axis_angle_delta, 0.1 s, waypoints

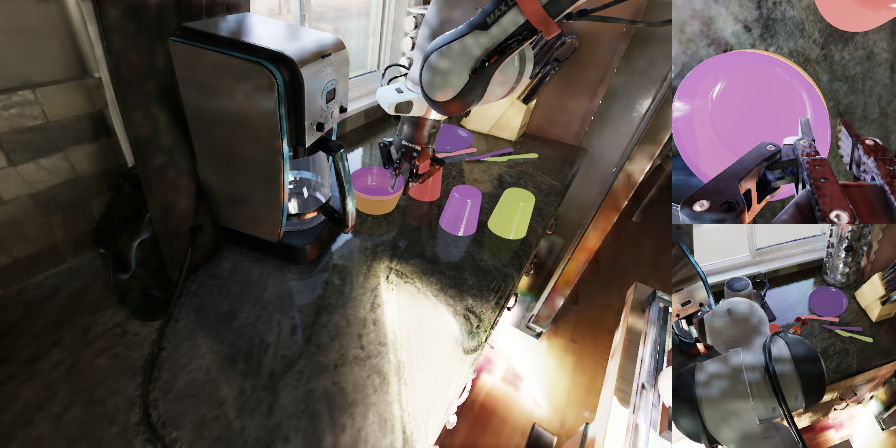R 567 -31 65, 13 2 -99, -98 -17 -14, 24. Camera 263 537 442, 51 -61 -61, -75 -66 2

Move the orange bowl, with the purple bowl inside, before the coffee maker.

position: -0.4 0.1 0.2; rotation: 0.69 -0.70 0.15 0.4; gripper: 0.0
